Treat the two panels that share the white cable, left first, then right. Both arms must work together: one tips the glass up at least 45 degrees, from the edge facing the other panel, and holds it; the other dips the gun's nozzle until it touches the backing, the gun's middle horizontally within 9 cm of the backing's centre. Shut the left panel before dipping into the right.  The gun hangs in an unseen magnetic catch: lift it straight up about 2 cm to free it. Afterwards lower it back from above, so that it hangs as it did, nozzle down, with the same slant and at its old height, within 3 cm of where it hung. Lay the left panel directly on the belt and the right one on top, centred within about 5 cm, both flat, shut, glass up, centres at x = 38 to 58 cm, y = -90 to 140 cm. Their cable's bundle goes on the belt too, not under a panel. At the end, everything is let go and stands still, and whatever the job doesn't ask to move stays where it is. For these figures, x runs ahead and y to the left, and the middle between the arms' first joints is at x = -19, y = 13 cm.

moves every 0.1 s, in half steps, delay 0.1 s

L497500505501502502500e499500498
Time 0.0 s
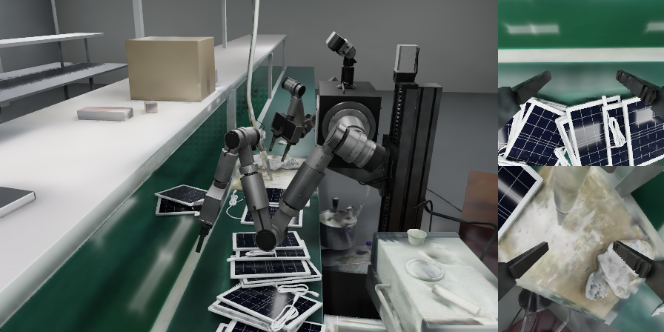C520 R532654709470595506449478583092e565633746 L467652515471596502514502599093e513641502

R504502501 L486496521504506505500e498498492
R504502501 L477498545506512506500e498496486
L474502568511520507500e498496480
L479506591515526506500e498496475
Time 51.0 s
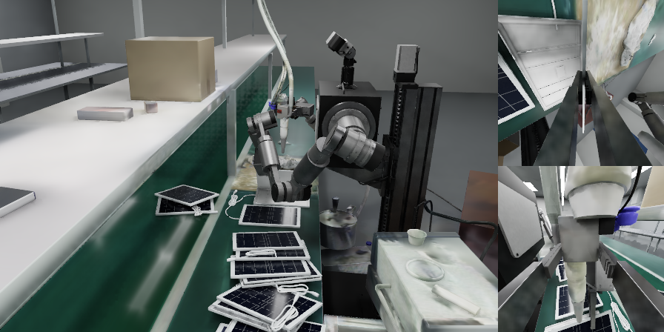C520 R530592652456495411411495545043e612646732 L525652653528578556511439579004e527632557

R426522564494550502490e544546372
R423542586494558496490e551534359
R431564605496562487490e556518351
R448588616498562475490e552500357
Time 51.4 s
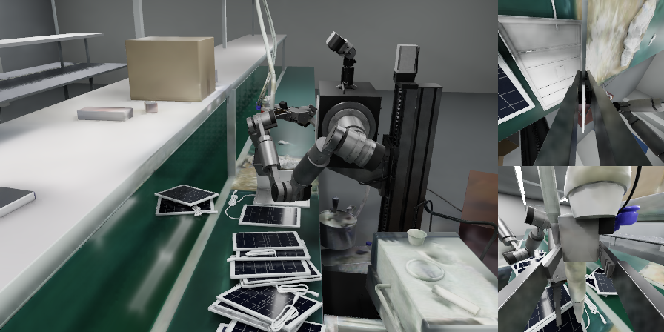C520 R516599667426493433433497574043e620654709 L525652653528578556511439579004e527632557

R472604619501558470490e547486367
R493614612500554466490e542476377
R512608593500544466490e533472396
R522584566499532473490e520476426
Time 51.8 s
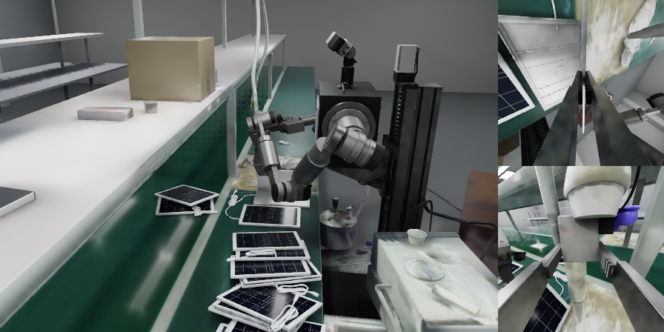C520 R511624695405516472473508596043e630651681 L525652653528578556511439579004e527632557

R516550537499518484490e513484458
R506518513498506494490e504494486
hold
hold
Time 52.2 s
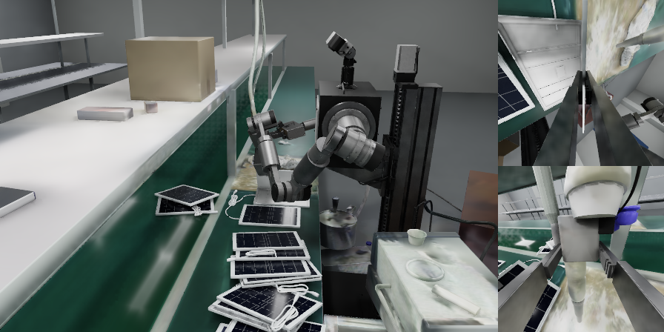C520 R513631700405523481482510598043e632648673 L525652653528578556511439579004e527632557

hold
hold
R500512500e503496489
R500542500e504488467
R500566500e505482452
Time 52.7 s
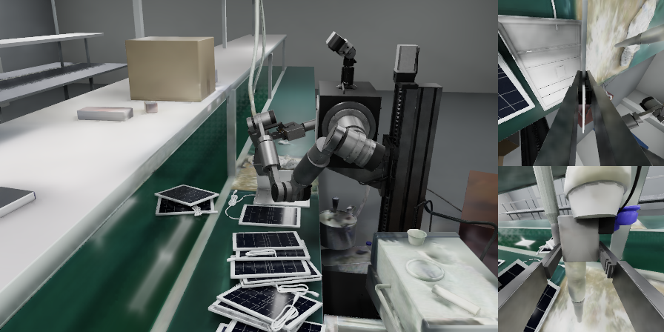C520 R513635700405523480482509598043e632647671 L525652653528578556511439579004e527632557

R501556497e502484461
R501524497e501494483
hold
hold
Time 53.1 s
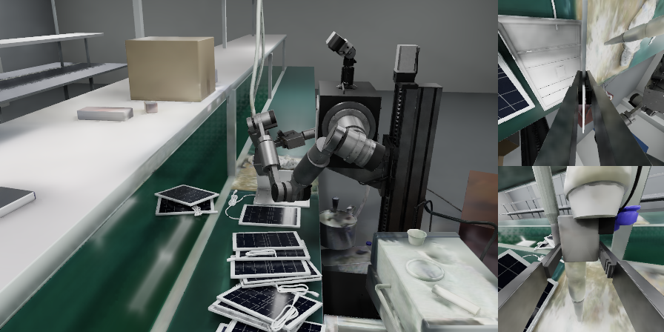C520 R513641699404522480482510598043e633645665 L525652653528578556511439579004e527632557

hold
hold
R500500500500500500524
R500500500500500500524
R500502500500500500519
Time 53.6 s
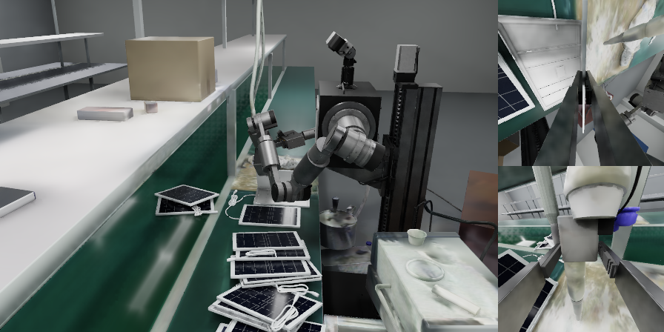C520 R513641699404522480482510598053e633645665 L525652653528578556511439579004e527632557

R500500500500500500506
hold
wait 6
R511500503e508496499
R539496508e526482496
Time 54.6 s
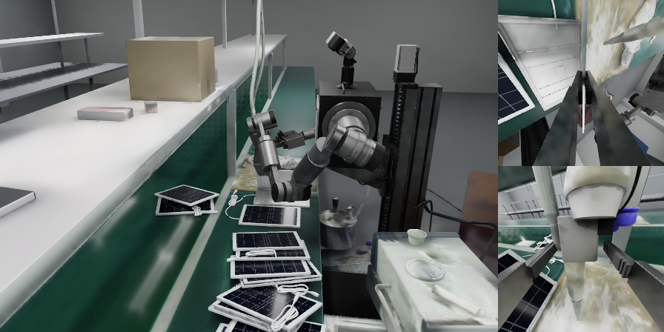C520 R514641700404521480482510598066e635644665 L525652653528578556511439579004e527632557

R566490514e546466491
R577486517e554456493
R570484515e548456493
R545484510e530472496
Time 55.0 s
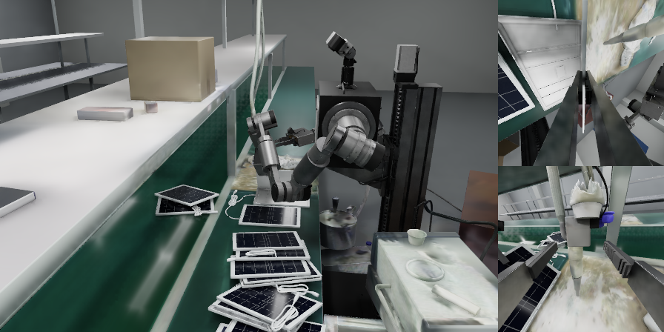C520 R527638703404521481482510598066e641638663 L525652653528578556511439579004e527632557

R518494505e512488498
hold
hold
hold
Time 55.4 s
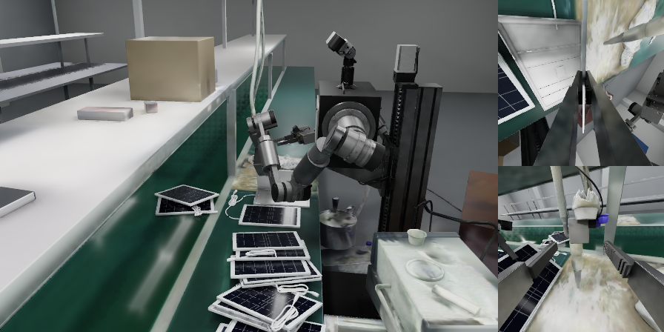C520 R531637704404521481482510598066e645635663 L525652653528578556511439579004e526631558

hold
L500484500
L500468500
L496446495498502501497
L494432489494502500497e455446511
L486424465490500501497e441438500
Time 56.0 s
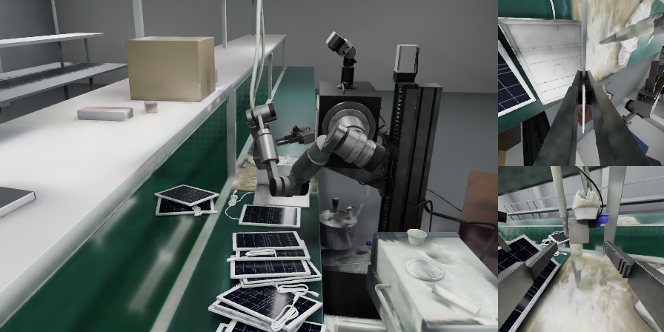C520 R531637704404521481482510598066e645635663 L525644652529579554511441580004e524627560

L476422439487500504497
L484456463492500502497
L496490493e488488496
Le492496494
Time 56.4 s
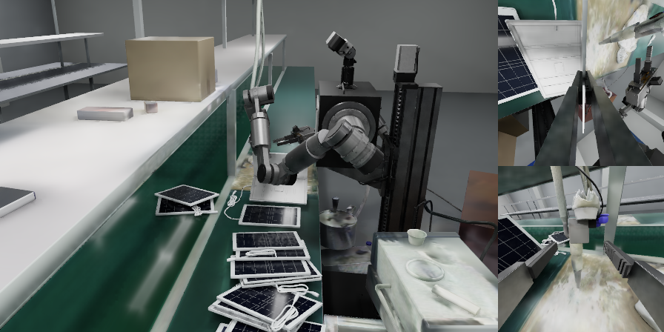C520 R531637704404521481482510598066e645635663 L521632644528582550512446583004e516618560

hold
hold
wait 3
L489498485e482498483
L467492452499498503497e448492443
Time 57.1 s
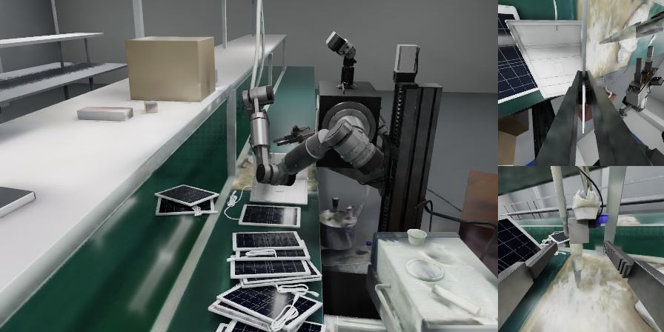C520 R531637704404521481482510598066e645635663 L521632643528582549512446583004e513617558

L456486424499496503497e426484415
L463490432499496503497e440484425
L483496468e474490466
L496498495
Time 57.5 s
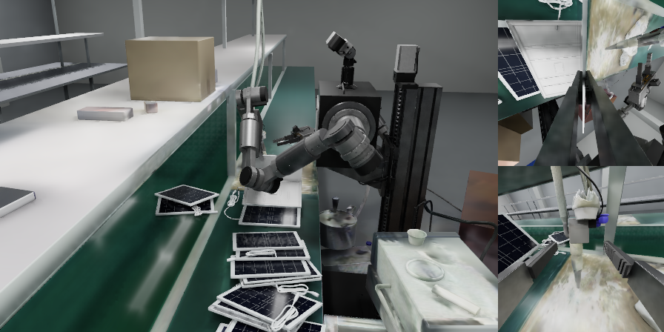C520 R531637704404521481482510598066e645635663 L514630631526583550510447584004e503615545

hold
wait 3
L494504489e494500487
L488514462498498501497e476500453
L480524433494496502497e462498418
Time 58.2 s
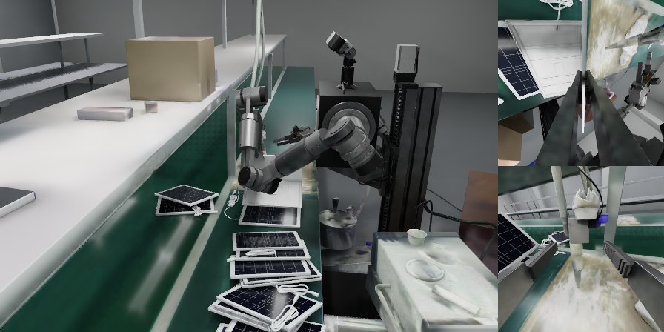C520 R531637704404521481482510598066e645635663 L513631628525583550510447584004e500614539

L480530414494496500497e458492398
L487524416493496498497e466490402
L493516441495498497497e481490435
L497506478e493496473
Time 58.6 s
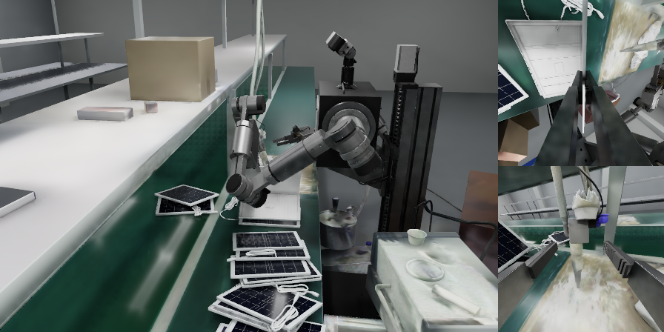C520 R531637704404521481482510598066e645635663 L510636612525585546508450586004e494613524

L499502496
hold
hold
hold
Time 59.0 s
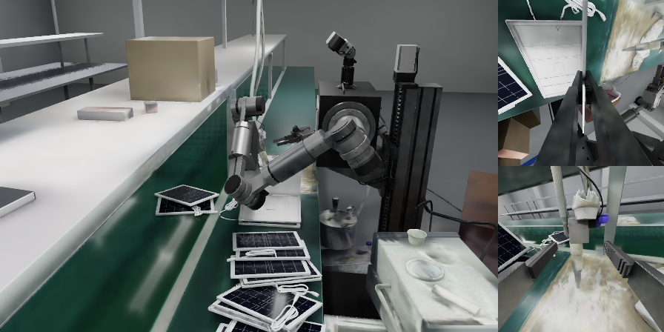C520 R531637704404521481482510598066e645635663 L511636611525585546508450586004e494615520

L497528499503498501497e508524485
L498578492508498499497e527568455
L502588487508500498497e536576450
L501546491e519538475
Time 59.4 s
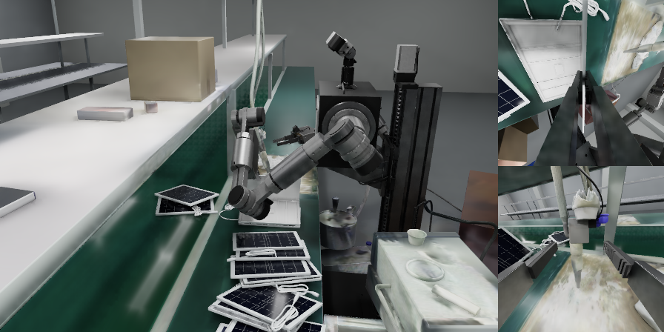C520 R531637704404521481482510598066e645635663 L510648610525583550508447584004e496620517

L502508499
hold
hold
hold
L504500499506500500514
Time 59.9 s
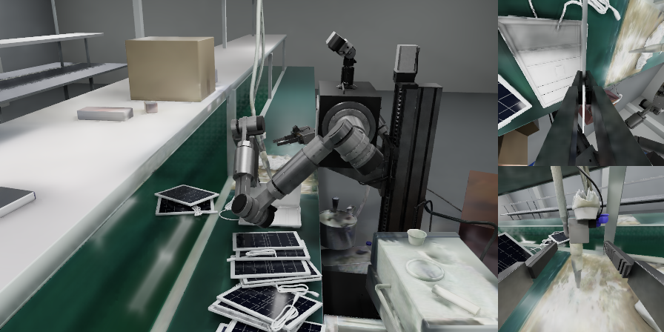C520 R531637704404521481482510598066e645635663 L511649610525583550507447584004e498624514

L505500496510502499513
L502508487512502498525
L498516482515500499518e538550469
L497520478515498499509e544554467
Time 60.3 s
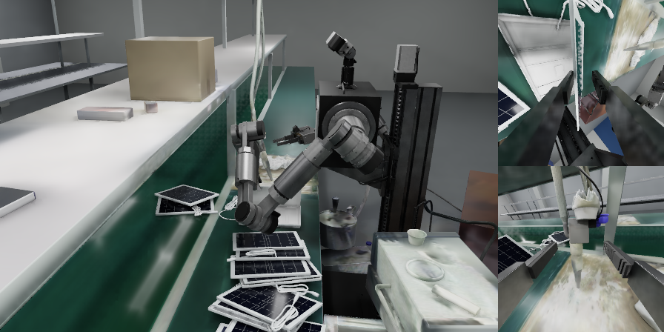C520 R531637704404521481482510598066e645635663 L511650607526577558508439579033e502630508

L500516481512500498500
L500520481508500498518
L499522484506500498518
L499524484506500500509
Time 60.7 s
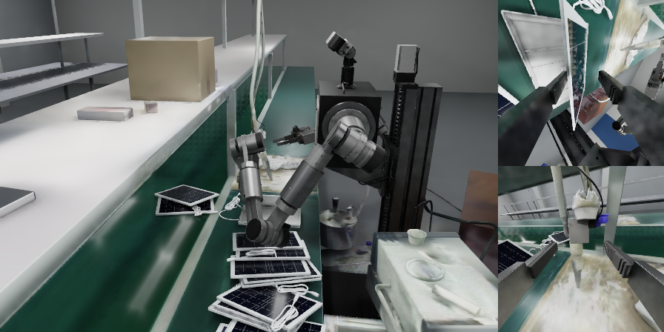C520 R531637704404521481482510598066e645635663 L510653604526572564507433574051e509637501

L499522484508500499500
L498524482508500498500
L501514489
L502516493502500499518
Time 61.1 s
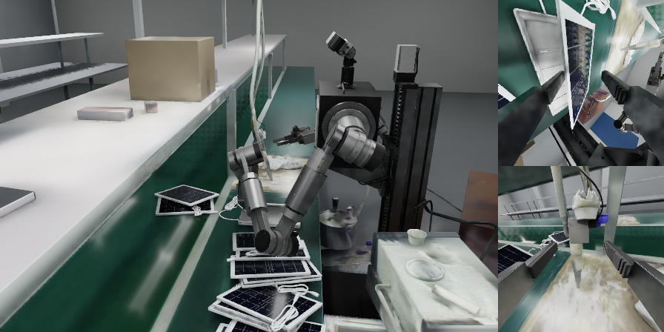C520 R531637704404521481482510598066e645635663 L510658601527569567506429571052e514641495

L499522492503500501518
L499526490504500499509
L499526490
L501522491502500499500
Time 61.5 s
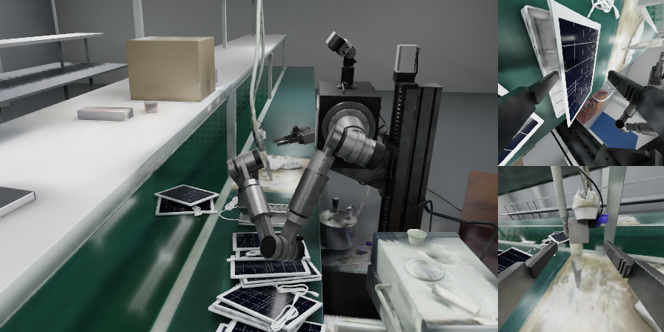C520 R531637704404521481482510598066e645635663 L510662599527567569507427568070e518643492

L501520496503500501518
L499522498500500500518
L499520498500500500508
L501514497
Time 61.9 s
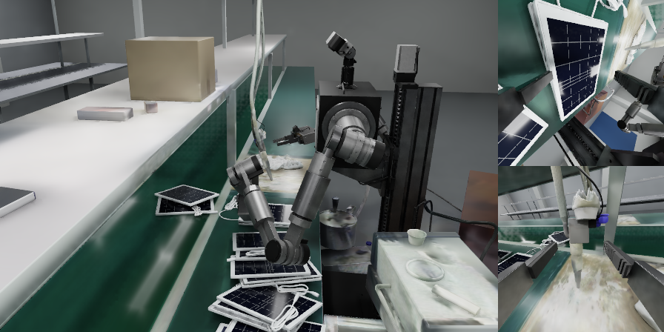C520 R531637704404521481482510598066e645635663 L510666599527566570506426567087e520645490

L503506491496500499500
L502500487494500500500
L500500487494500502500
L510480486492500502500
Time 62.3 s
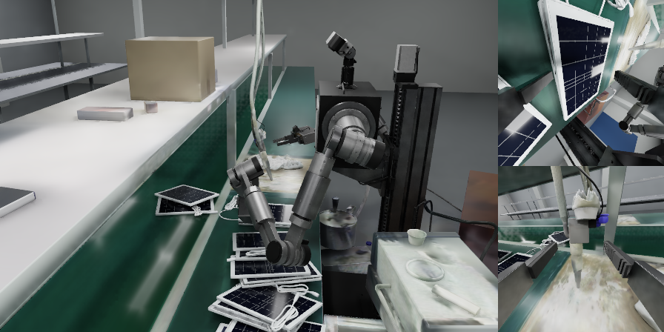C520 R531637704404521481482510598066e645635663 L510667597527569568506429570087e520644489

L522456484492500501500
L512472492
L501494497
hold
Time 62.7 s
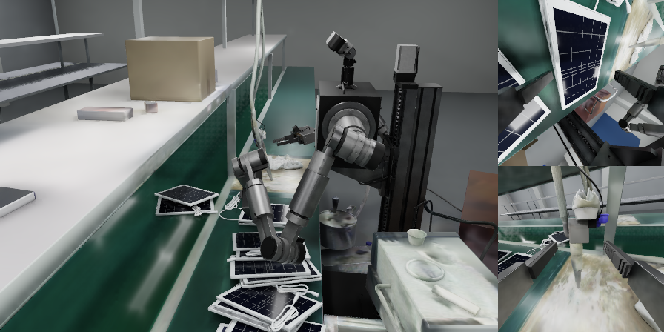C520 R531637704404521481482510598066e645635663 L513661595527571565506431572087e517642489

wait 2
L515522506499506498500e504504499
L545558517502512493500e514510491
L554564516502512493500e517510488
L527532506499506496500e509504495
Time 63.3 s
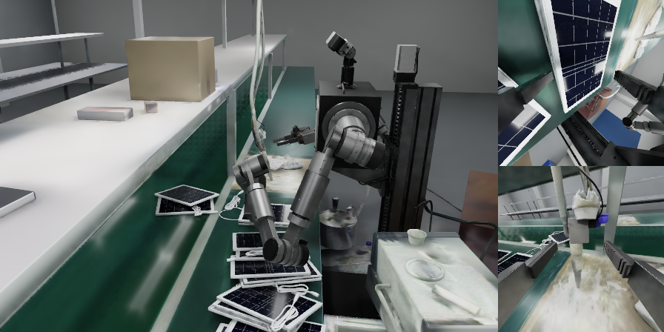C520 R531637704404521481482510598066e645635663 L519669597532570564509431571087e519643489

L506506500
hold
hold
hold
R496468499512490504474
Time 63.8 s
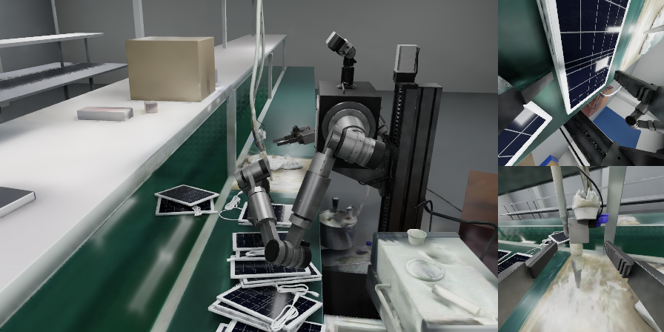C520 R531637704404521481482510598066e645636665 L521672597534570563509431572087e519644488

R491440499524480509474
R489432499528476510484
R487432500528476510495
R494462500516486505500
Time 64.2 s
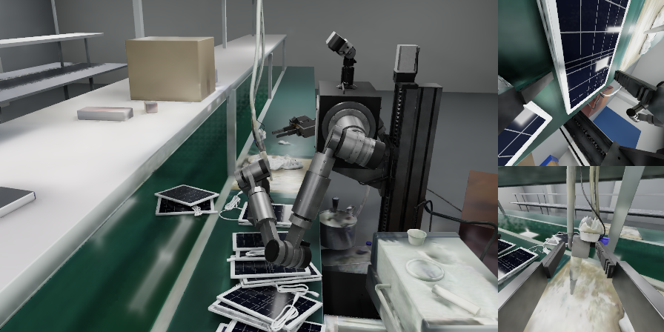C520 R529625703406520471469493595042e646639679 L521672597534570563509431572087e519644488

R500492500
R500500500
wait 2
R499498496e497502497
R493498485501496504500e491508499
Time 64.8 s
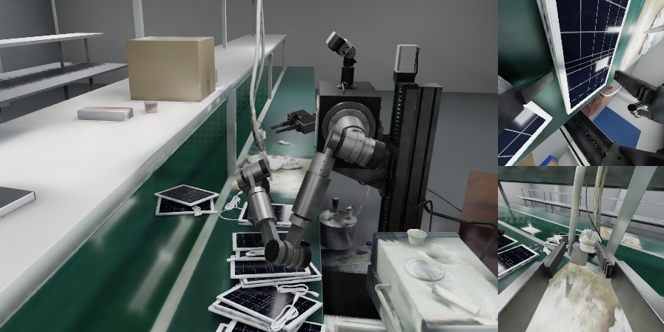C520 R529622703407520468465488593041e645642688 L521672597534570563509431572087e519644488

R484500470502490506500e485514505
R477498455504484507500e475520513
R474494439507480508500e467526515
R471494425510476511500e461530515
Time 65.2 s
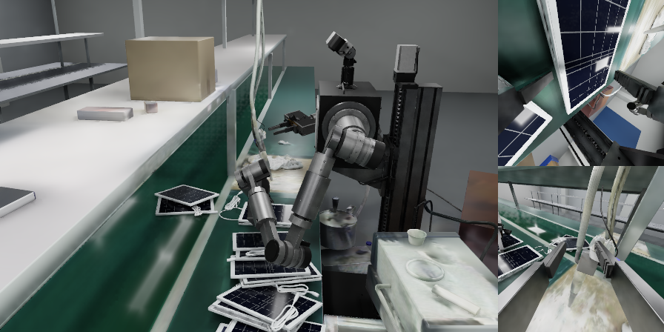C520 R525621695410517460458484589041e642645689 L521672597534570563509431572087e519644488

R469494413513472513500e453532516
R472490402513470515500e444534521
R478490394518466517500e439532520
R482492386523462520500e431532527
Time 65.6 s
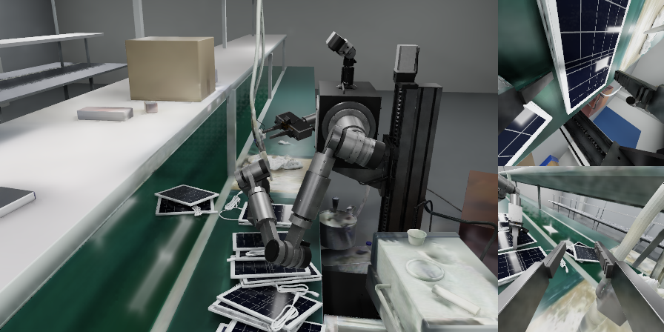C520 R519620675419513443442470576041e631651693 L521672597534570563509431572087e519644488

R491496383526462521500e429528528
R499504382528462522500e428524526
R507510382533460525500e421522530
R514520390538462525500e416516534
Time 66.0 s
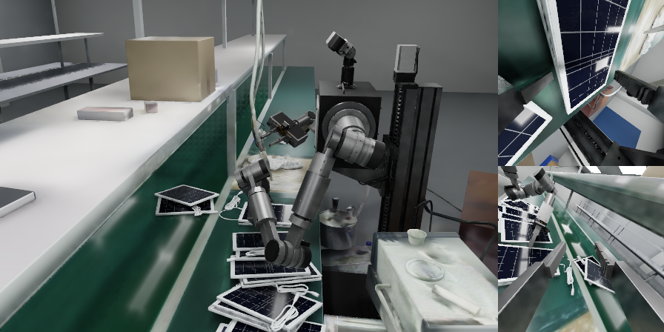C520 R518620649437515424430447548041e615657699 L521672597534570563509431572087e519644488

R520530401540462527500e415512536
R524542412543462528500e414506539
R524554425545464529500e416500538
R524564437547466529500e418494538
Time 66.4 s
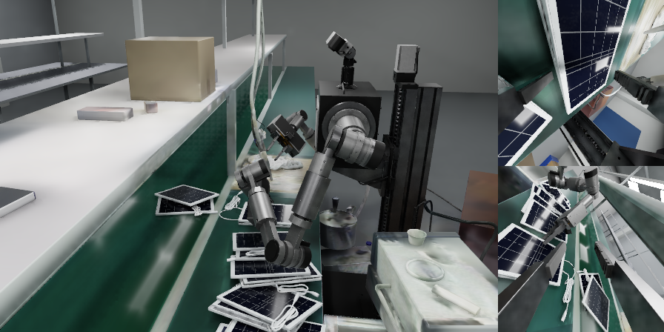C520 R522628628456530416435424507041e597659707 L521672597534570563509431572087e519644488

R519570456547470529500e418488540
R514576472547472527500e425482540
R509578489547474527500e426478537
R501576502547476527500e432476535
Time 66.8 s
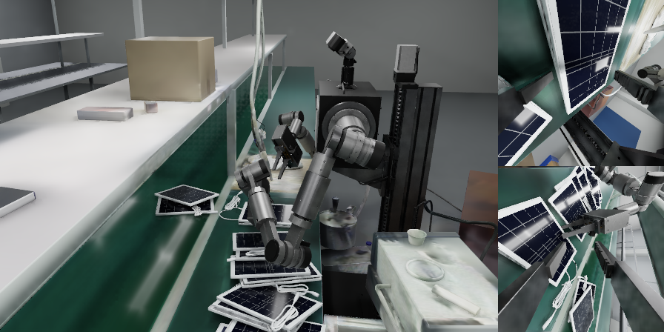C520 R526643619466552421455417465041e580657715 L521672597534570563509431572087e519644488

R496574514544478524500e439474531
R489568523541482522500e445472533
R485560530536486520500e452472528
R483552531531486517500e463474527
